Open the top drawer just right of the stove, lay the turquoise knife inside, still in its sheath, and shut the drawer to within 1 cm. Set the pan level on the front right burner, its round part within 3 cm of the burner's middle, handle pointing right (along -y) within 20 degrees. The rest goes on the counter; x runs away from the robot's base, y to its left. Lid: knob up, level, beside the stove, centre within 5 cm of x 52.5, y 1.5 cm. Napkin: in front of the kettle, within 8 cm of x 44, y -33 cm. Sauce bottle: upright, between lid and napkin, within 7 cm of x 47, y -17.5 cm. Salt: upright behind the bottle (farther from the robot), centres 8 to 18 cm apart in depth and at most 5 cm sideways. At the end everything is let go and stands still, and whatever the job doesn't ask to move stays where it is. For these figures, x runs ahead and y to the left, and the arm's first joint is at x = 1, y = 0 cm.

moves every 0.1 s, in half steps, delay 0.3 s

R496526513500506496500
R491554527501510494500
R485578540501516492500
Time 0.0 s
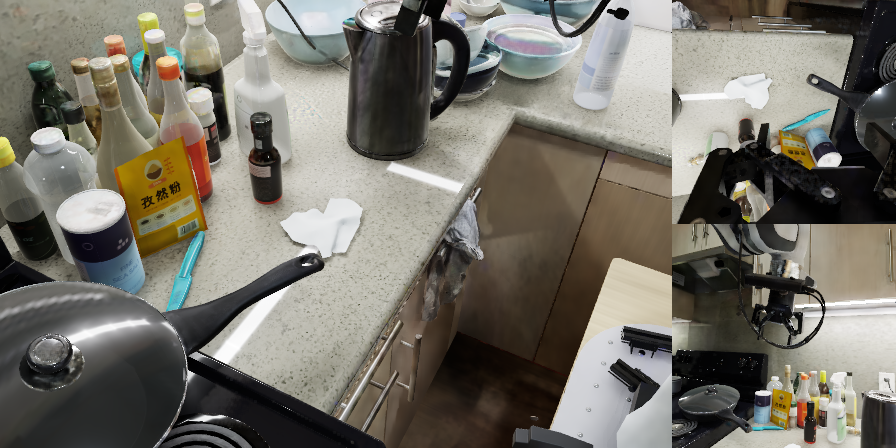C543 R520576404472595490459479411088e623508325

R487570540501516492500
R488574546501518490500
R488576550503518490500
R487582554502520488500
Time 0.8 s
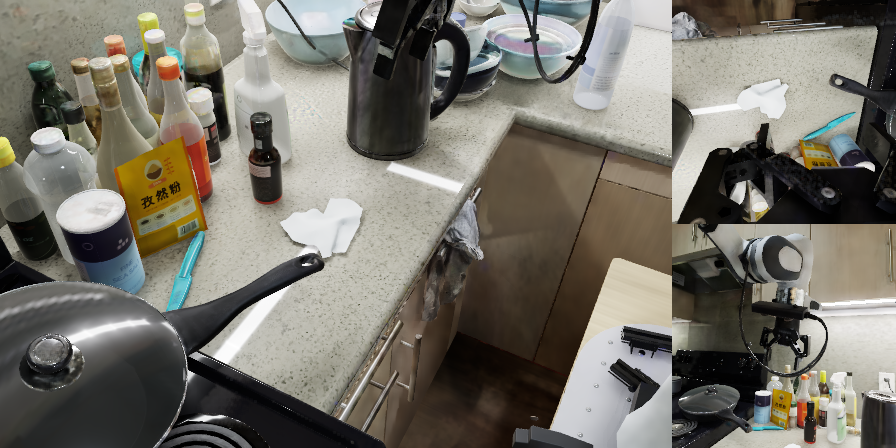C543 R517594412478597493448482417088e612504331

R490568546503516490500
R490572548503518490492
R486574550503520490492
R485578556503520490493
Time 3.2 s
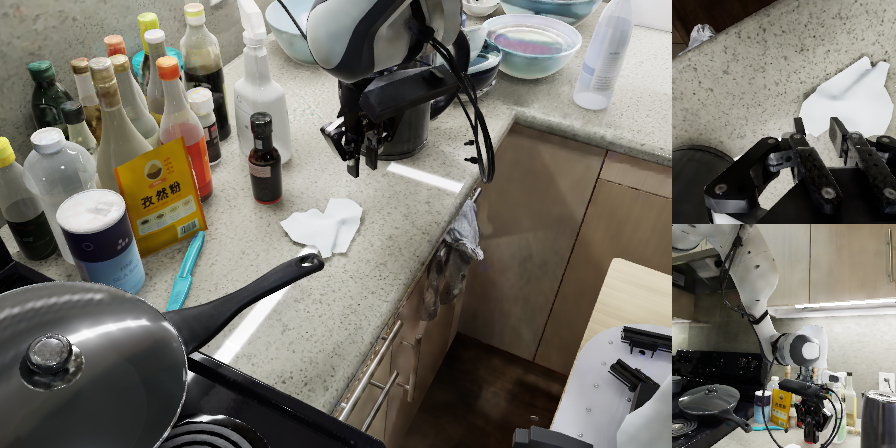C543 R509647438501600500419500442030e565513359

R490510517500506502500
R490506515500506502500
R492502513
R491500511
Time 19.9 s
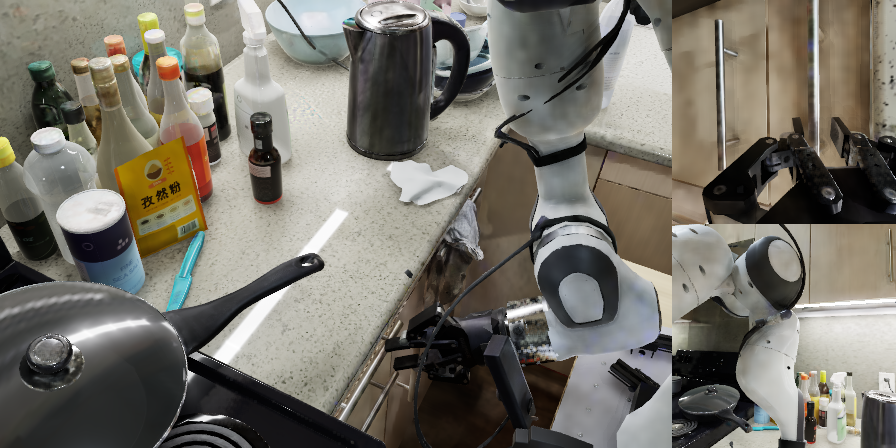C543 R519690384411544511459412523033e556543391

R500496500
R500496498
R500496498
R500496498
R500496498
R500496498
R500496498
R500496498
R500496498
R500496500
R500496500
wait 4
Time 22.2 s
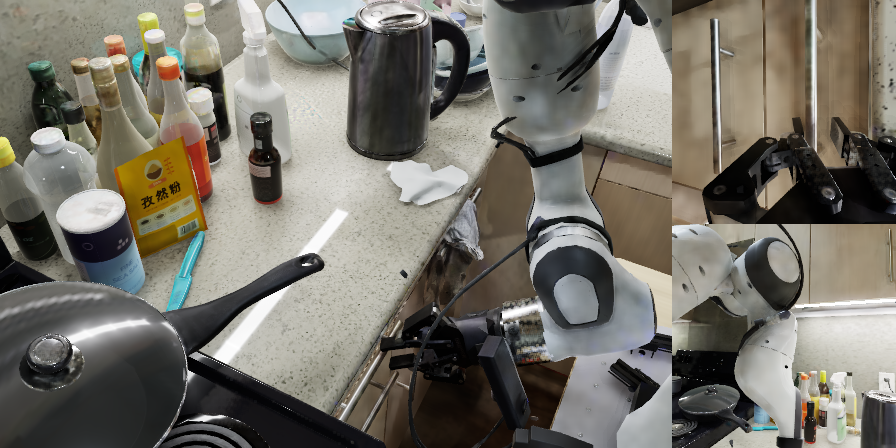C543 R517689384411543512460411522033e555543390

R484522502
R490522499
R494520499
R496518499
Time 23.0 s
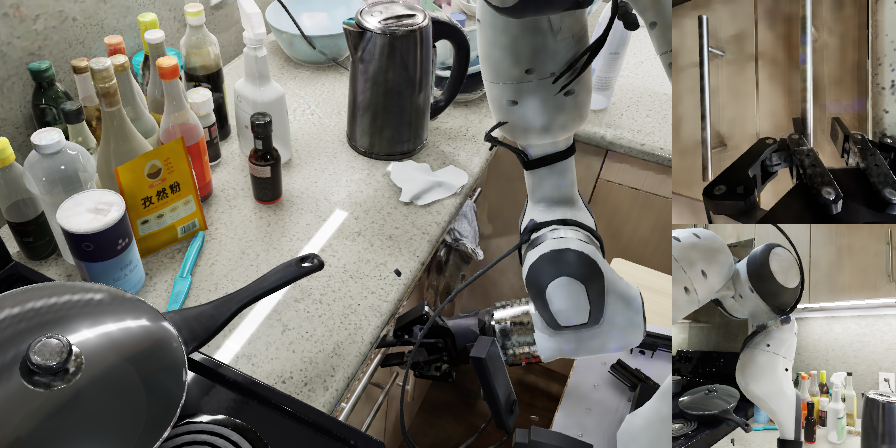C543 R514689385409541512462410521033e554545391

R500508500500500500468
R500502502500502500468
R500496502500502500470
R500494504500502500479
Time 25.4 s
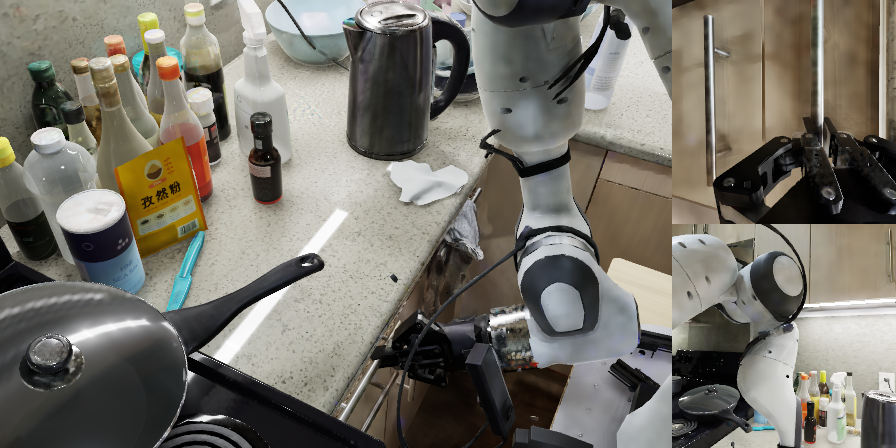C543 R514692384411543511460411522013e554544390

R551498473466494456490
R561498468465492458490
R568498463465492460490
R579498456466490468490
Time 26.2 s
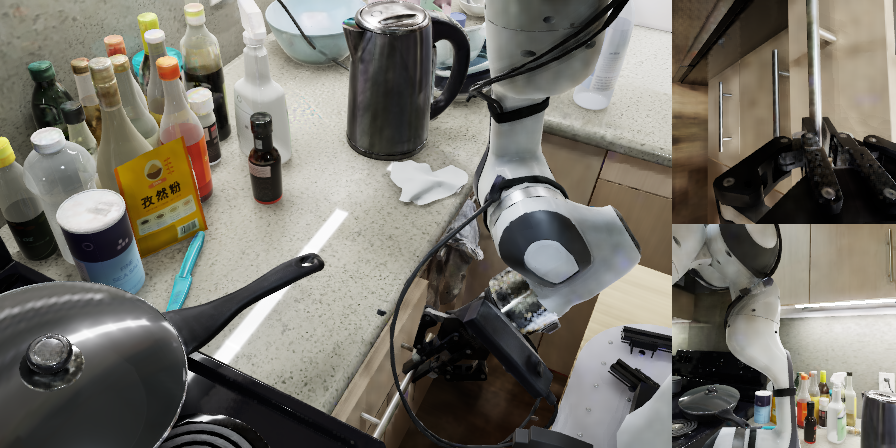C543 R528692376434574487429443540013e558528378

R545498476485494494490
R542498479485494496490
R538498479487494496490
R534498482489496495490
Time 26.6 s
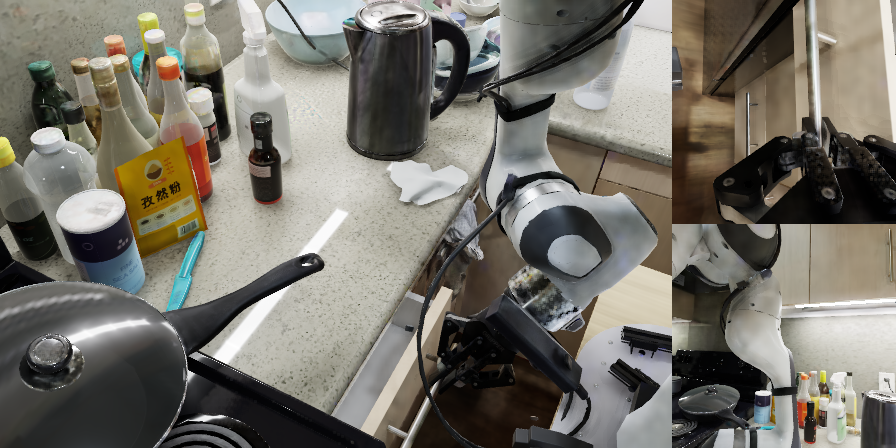C543 R536691372437575480425449542013e559527378

R530500484490496497490
R530500484490496497490
R530500484490496497490
R528500484490496497490
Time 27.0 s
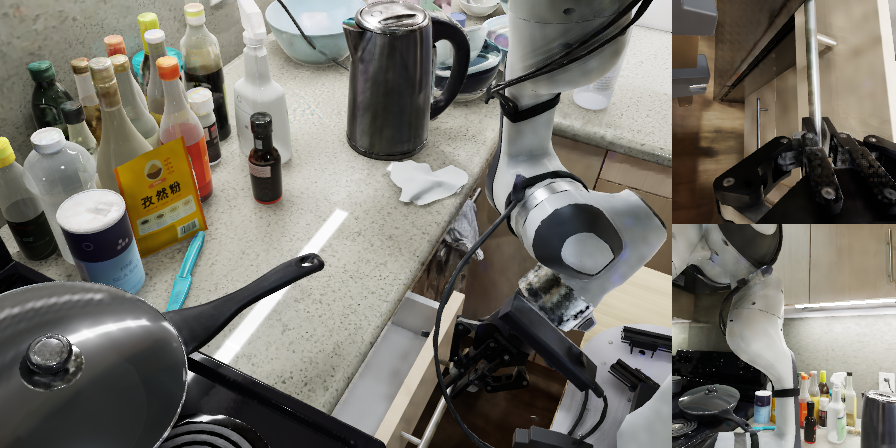C543 R539691370439575476424451543013e560527379

R523500489490496497490
R517500492492498499490
R513500494494498499490
R511500495494498499490
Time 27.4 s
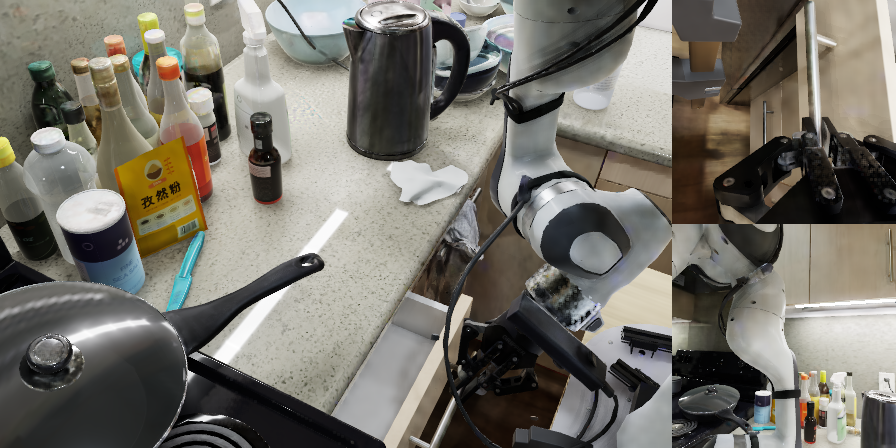C543 R542691369440575474423453543013e561527379

R511500495494498499490
R511500495494498499490
R508500497
R506500497
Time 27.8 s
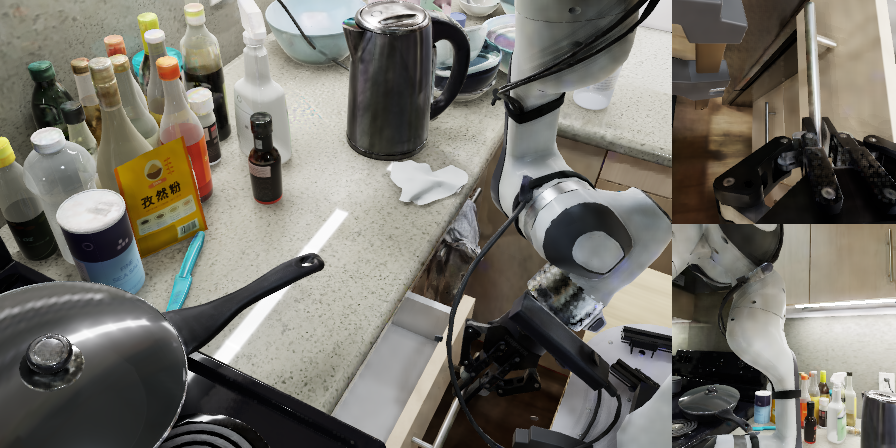C543 R543691368440575473423454543013e561527379

R506500497
R506500497496500500514
R504500500498500500514
R502500500498500500514
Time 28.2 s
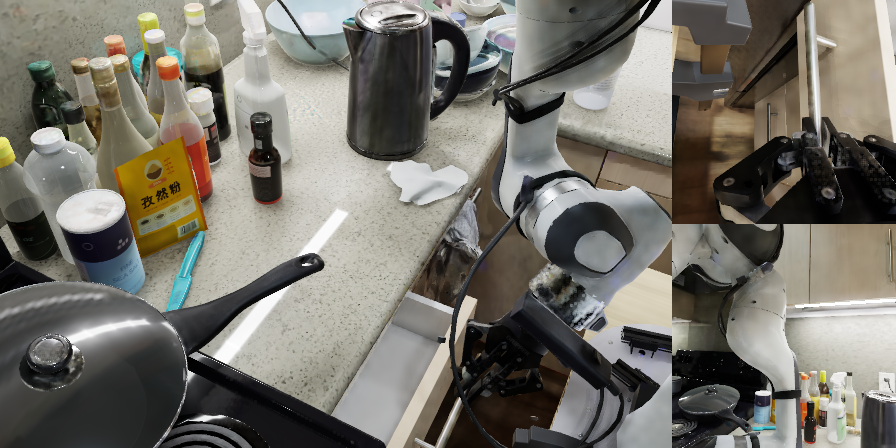C543 R543691368440575472422455543013e561527379

R498500498498498502506
R490500497
R486500498
R488500500
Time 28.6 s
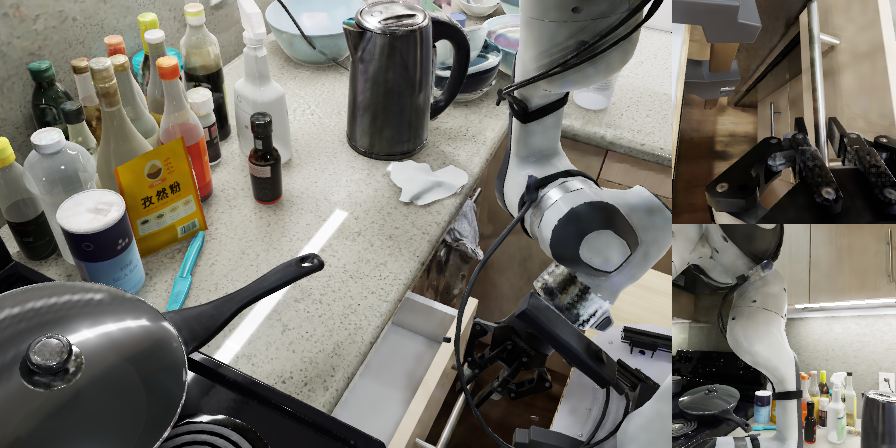C543 R545691368441576472422456544027e562527380

R490502499
R492502501
R494504499
R496504499
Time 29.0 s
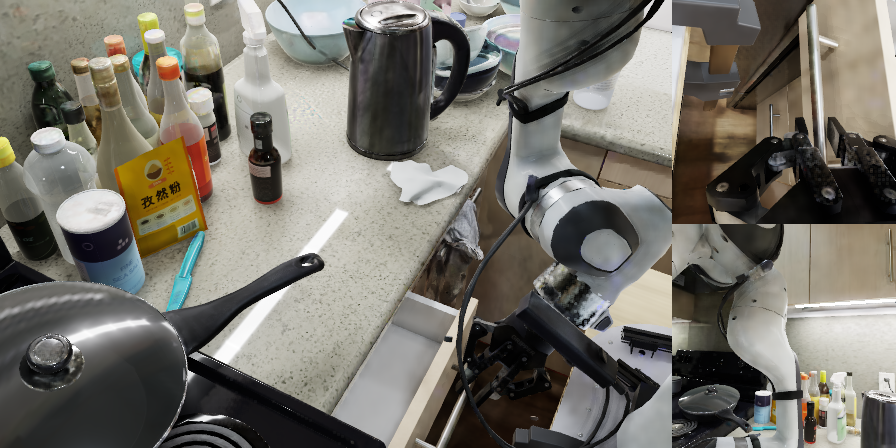C543 R544691368440575471422455544026e562527380

R508478501499500494500
R519452506500502488500
R522418517502504484500
R522388530504506483500
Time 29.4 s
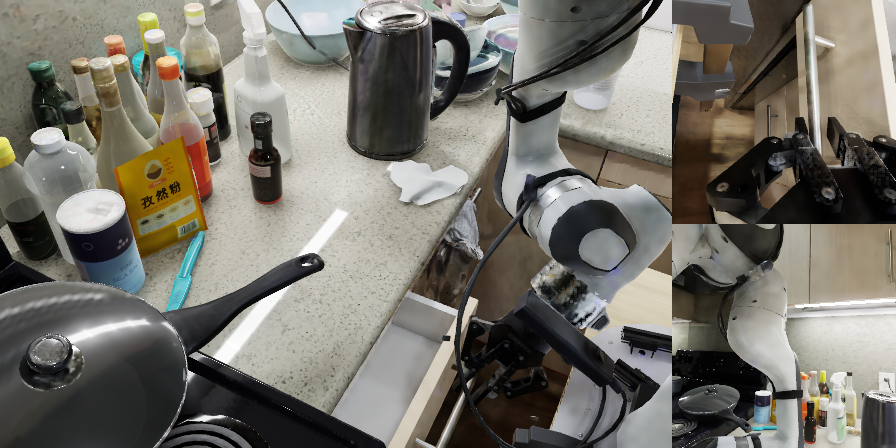C543 R544691368440574471422455544026e562525378

R492370551506506483500
R468364568506506485500
R447396573505506479500
R438434568505508475500
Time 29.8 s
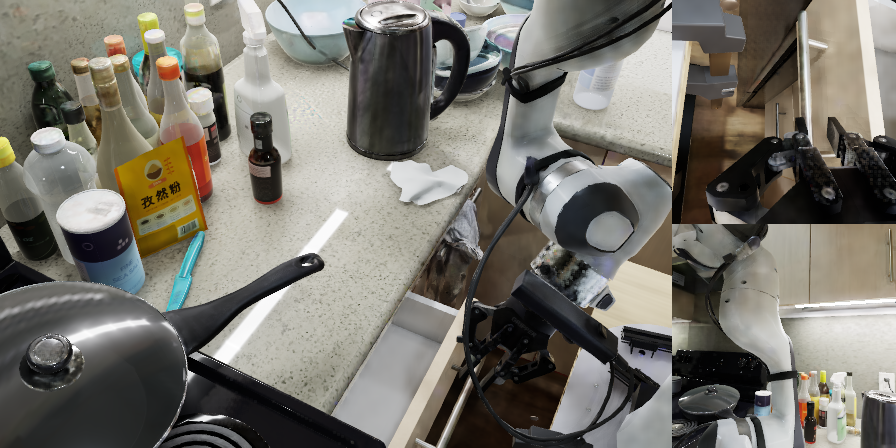C543 R546682372447579469419463545026e568517369

R435472563502508471500
R453496544501504474500
R470536536501502478485
R486566530502502482485
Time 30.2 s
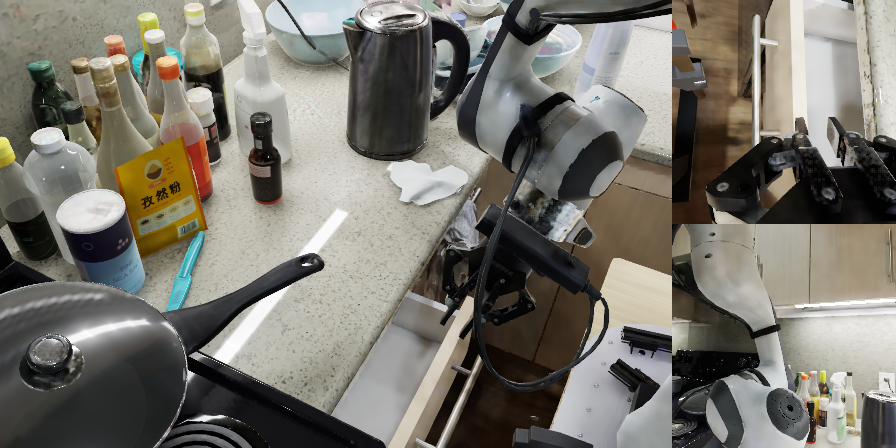C543 R536668383454584472417470547026e577508356

R508592517500502486476
R523604509501502490486
R544588495501500494489
R557566489503498496495
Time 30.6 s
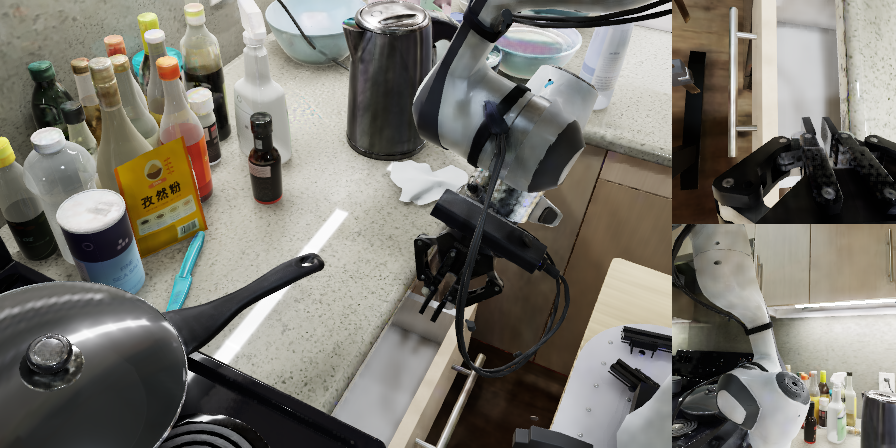C543 R531671386460587472415477548011e572510357

R559542489
R548524496
R553516491
R557514485
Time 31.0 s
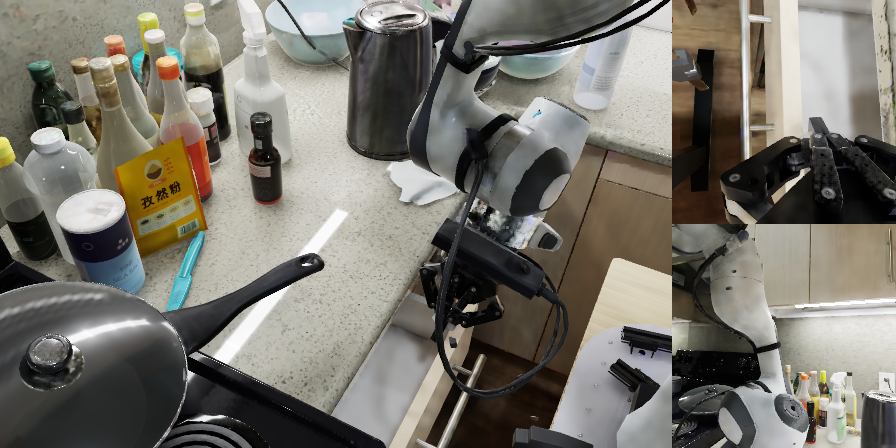C543 R535680384462588471415480548000e565515363

R560514482
R562512482
R560510482
R558510483
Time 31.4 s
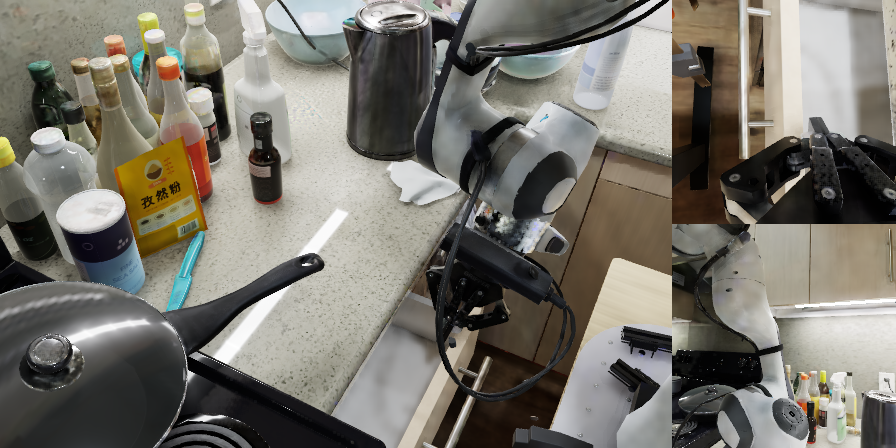C543 R537681384462588471415479548000e565515364

R556508483
R554506483
R549504486
R543504489
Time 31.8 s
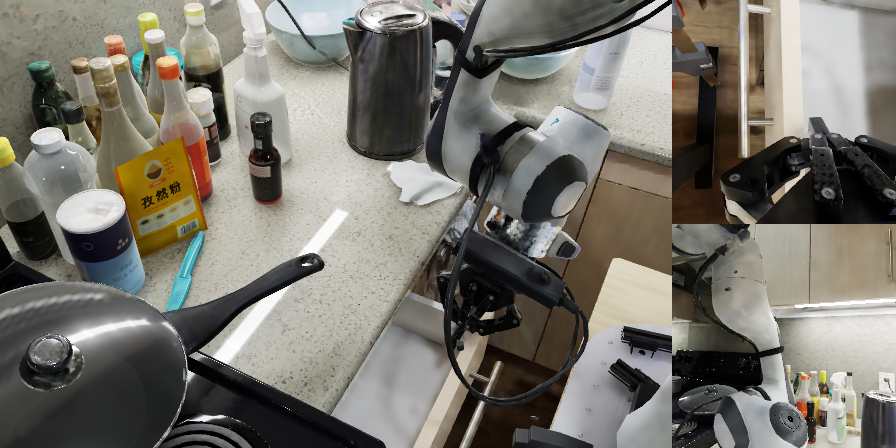C543 R541682382462588471415479548000e566515365

R537502491
R533502492
R532502494
R532502494
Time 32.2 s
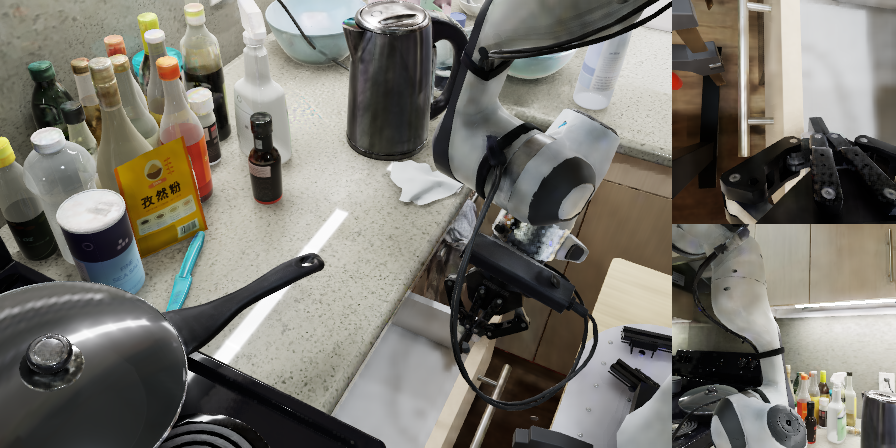C543 R543682381463588471415480548000e566515365

R532502494
R528502495
R524502497
R522502497
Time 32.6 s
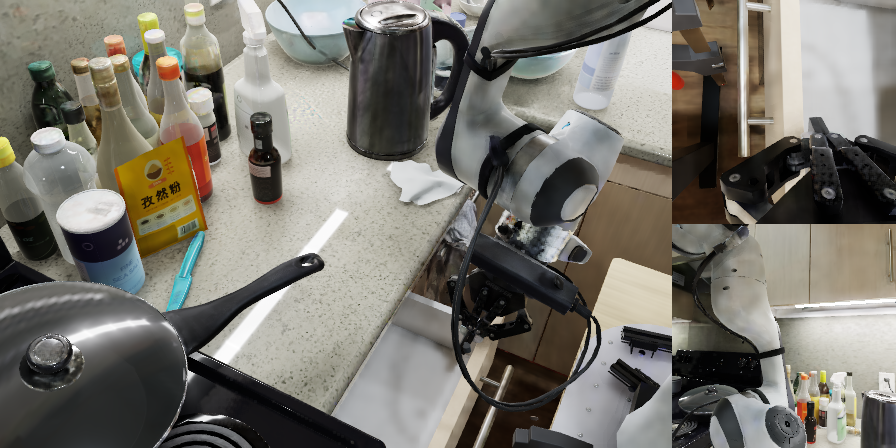C543 R544682381463588471415480548000e567515365

R520502500
R518502500
R516502500
R514502500
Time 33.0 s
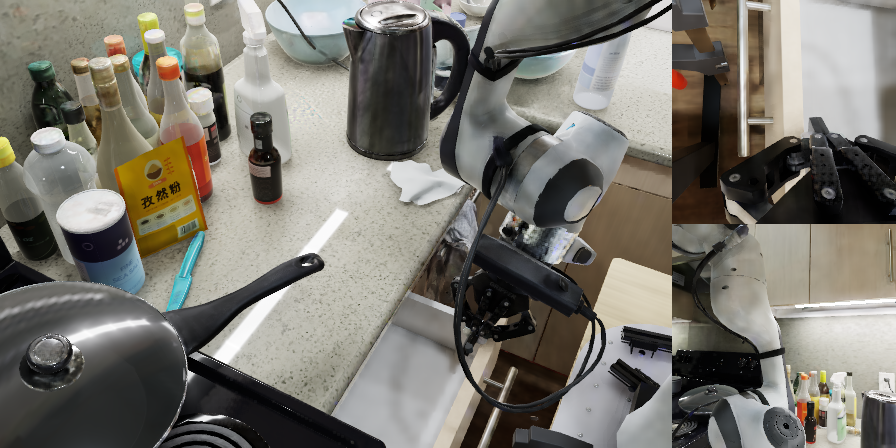C543 R545682380462588471415479548000e567515365

R510500501
R506500501
hold
hold
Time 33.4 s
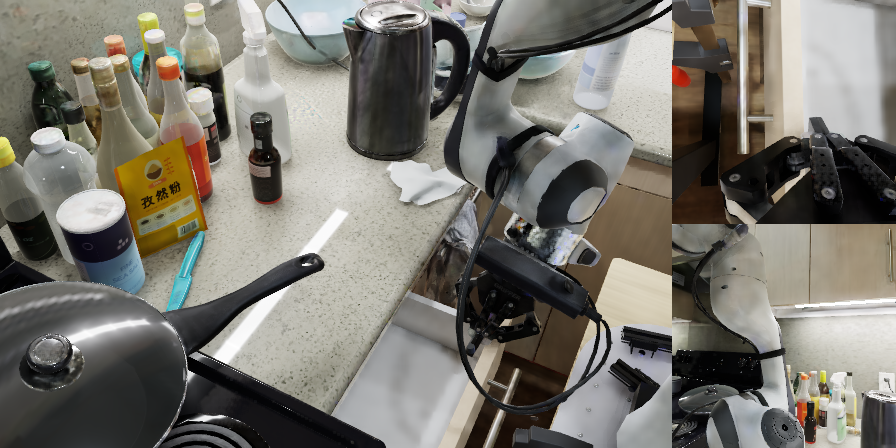C543 R547682380463589472415479548000e567515365

R496500502
R496500502
R476460519
R456422536
R436384550504496500500
R420356556508492501500
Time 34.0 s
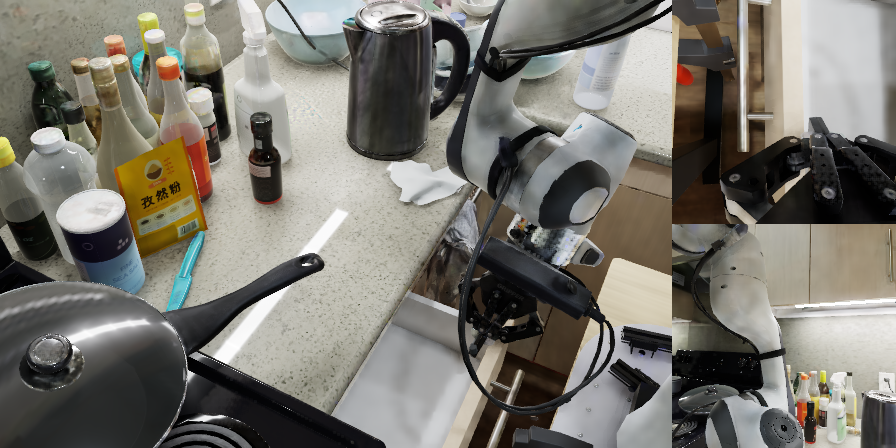C543 R548682380464589472414480547000e569513363

R432382537508494503500
R426382517508492503500
R420386502510488501500
R412402487508486497500
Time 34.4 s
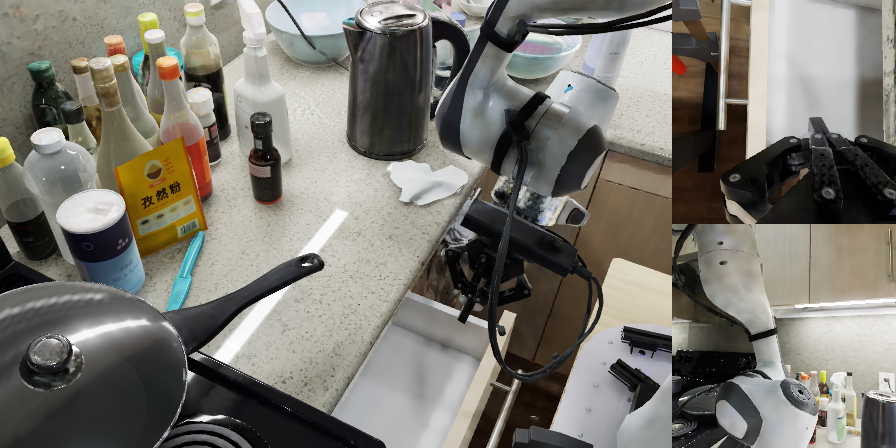C543 R541668390465590474412479543000e578508355

R400414470508486499500
R398428456506486497500
R424452459504490498500
R426462457503492496500
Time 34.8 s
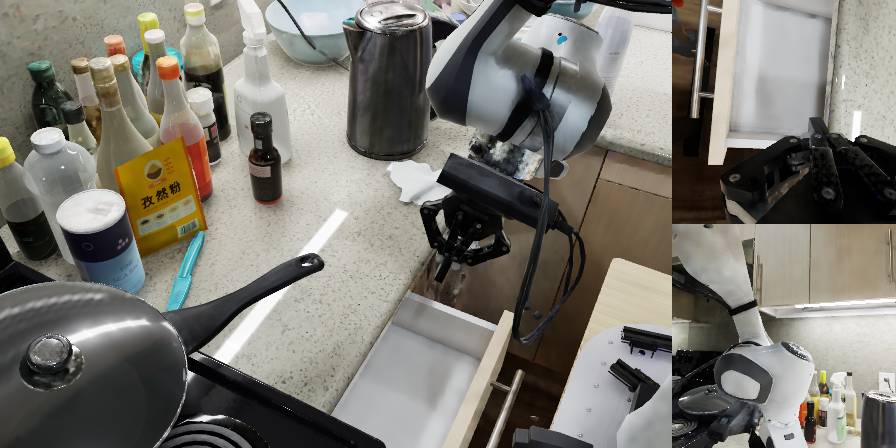C543 R531654392466591478410476536000e588504344

R424468457503492496500
R413466452505490495500
R423472461506492497500
R416470460506492497500
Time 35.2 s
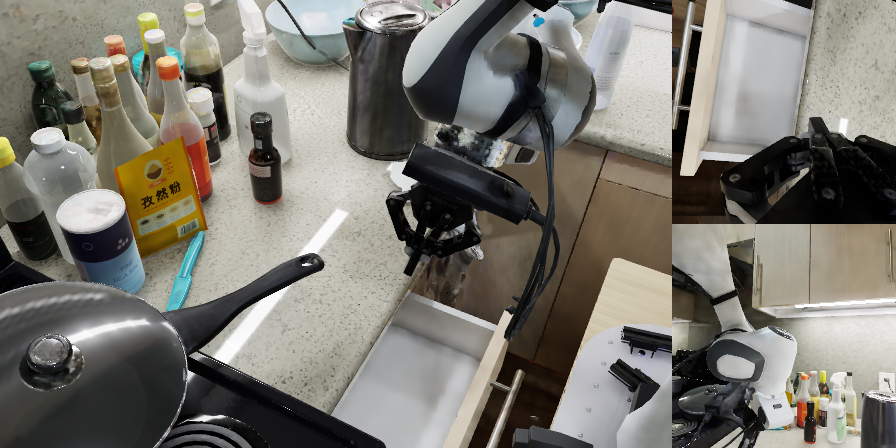C543 R521648386468592478408475530000e591503338

R412468457506492497500
R403464452505490495500
R416470460503492496500
R414470456506492497514
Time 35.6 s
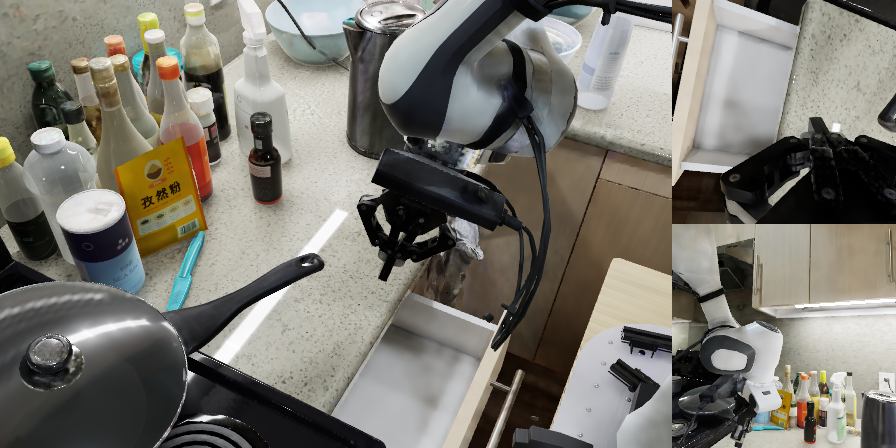C543 R512645381469593480407474525000e591503336

R412470457506492497508
R403468450506490497506
R418474456503492496500
R413476452503492496506
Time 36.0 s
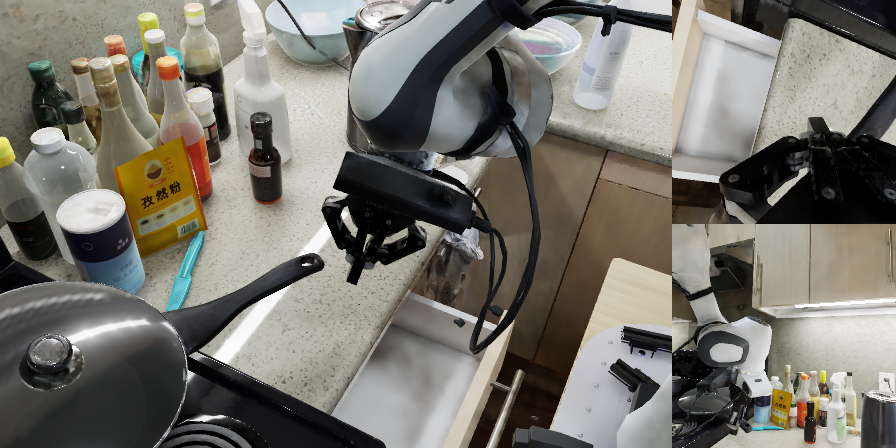C543 R502640377471594483405474519011e590503334

R409478453505492495506
R399476446505490495505
R413484452503492496500
R409484451503492496507
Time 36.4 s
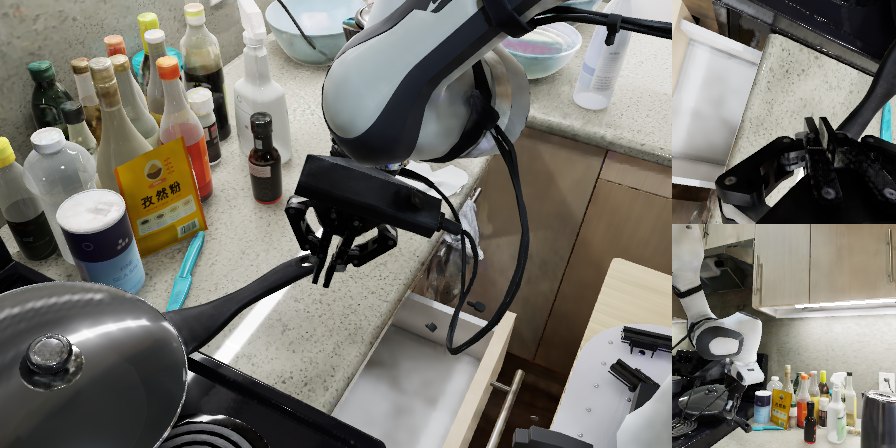C543 R493636372472595485404474513014e589503333

R407484449503492496507
R396478444503490496506
R411484451501492496500
R411484447501492496506
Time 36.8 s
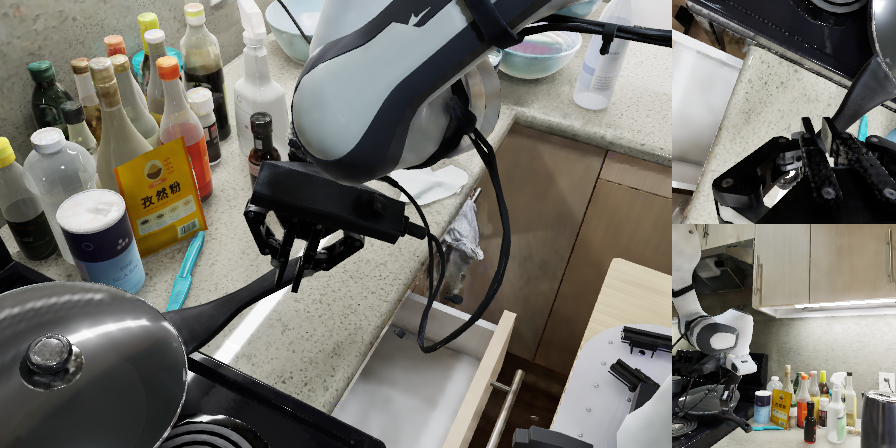C543 R484632367473595488404474507021e587503333

R408484445503492494506
R400478440503490494505
R414484444501494494500
R414484442499492494506
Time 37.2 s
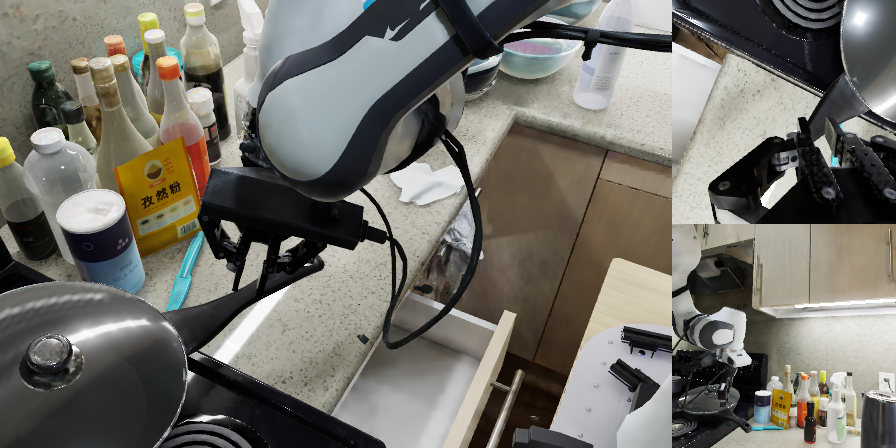C543 R473629362473596491404473501027e583504334

R412482442501492492506
R404478437503490492505
R418484444501494492500
R416484442501494492507
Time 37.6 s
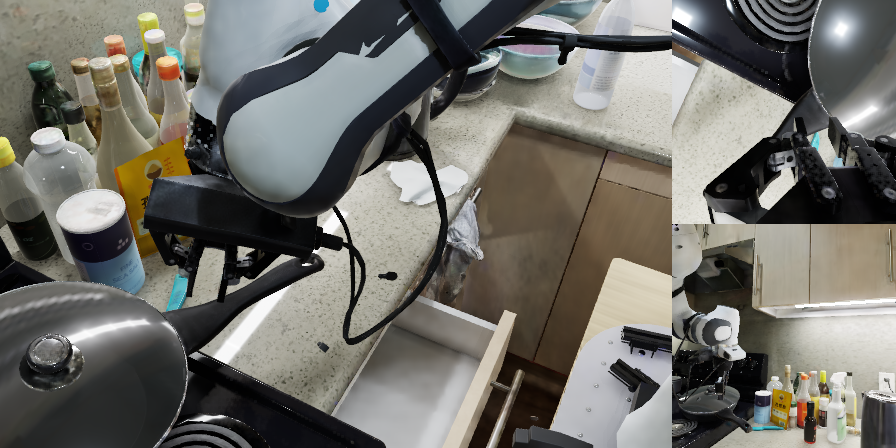C543 R463625357474596493404473496034e578505335

R414484442501492492507
R408480439503492492506
R419484446501494494500
R425486449501494494526
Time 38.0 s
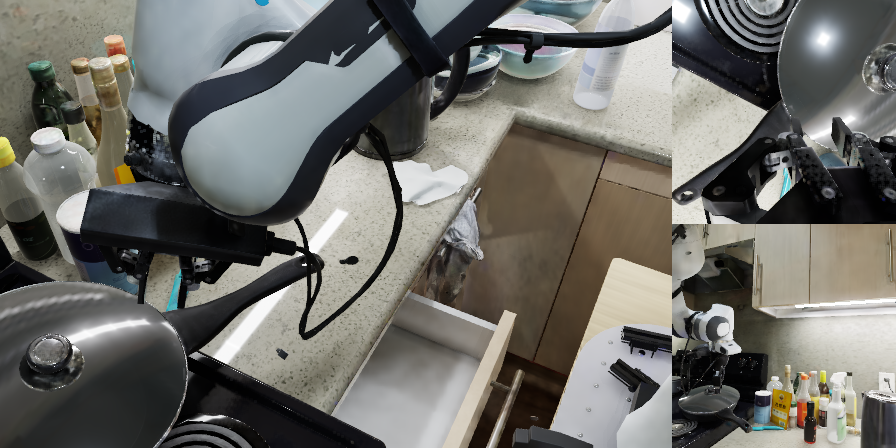C543 R453622352475597495404474490041e573506337

R434490454501496492526
R440490457501496492524
R444492459501498492514
R451494462501498494506
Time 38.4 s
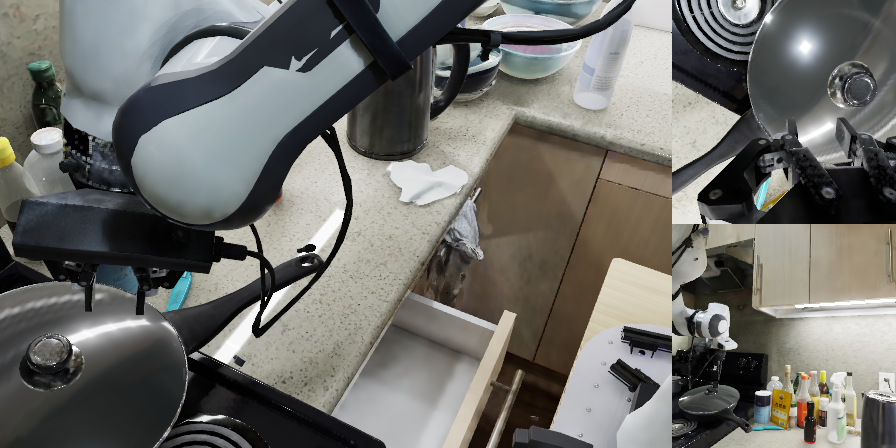C543 R444618347475597496404475485051e568508338

R457496465501498494500
R464496468501500494500
R466496470499500494500
R468496470499500494500
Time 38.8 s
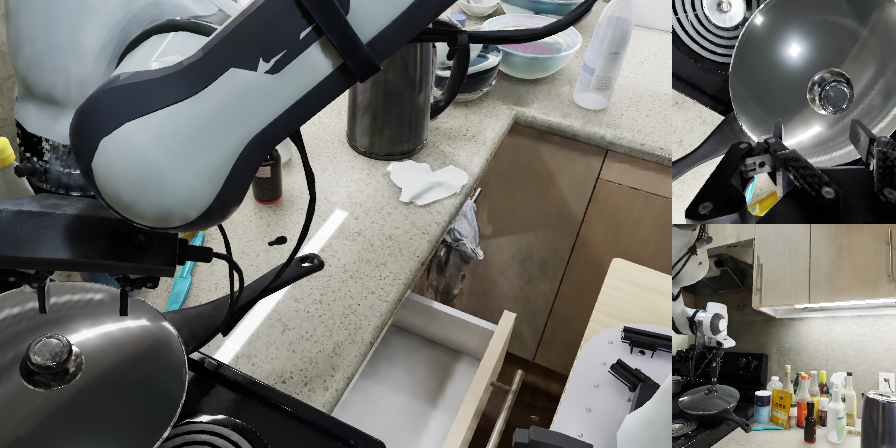C543 R439617344476597497405476483066e565509339

R468496470501500494500
R472498471501500494500
R478500472499502494500
R483502476499502494500
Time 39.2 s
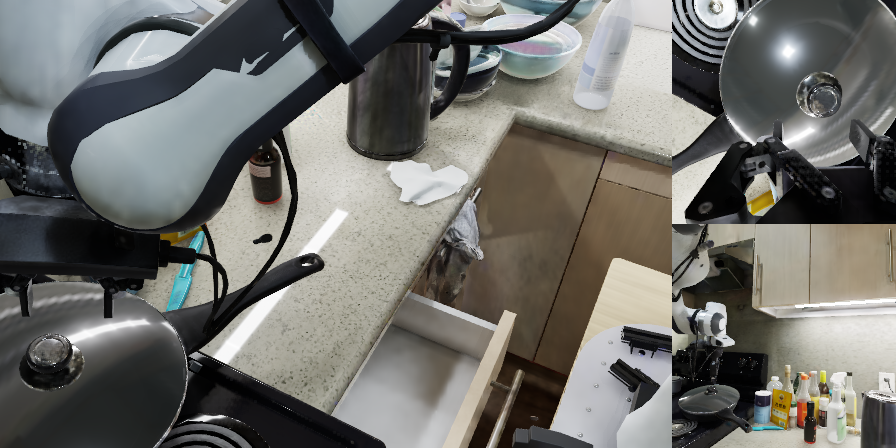C543 R436616343476597497405476481066e563510340

R485502480499504494500
R485502480499504494500
R487502479499504494500
R487502479
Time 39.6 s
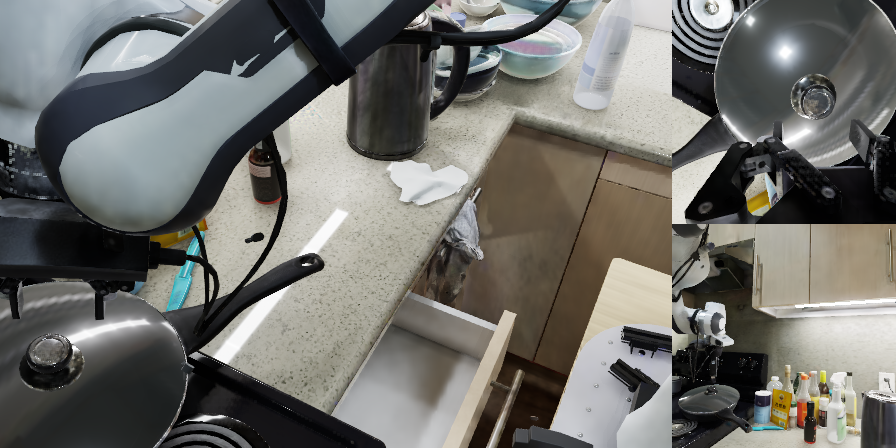C543 R435616342476597497405476481066e562511340

R490502485
R493502493
hold
hold
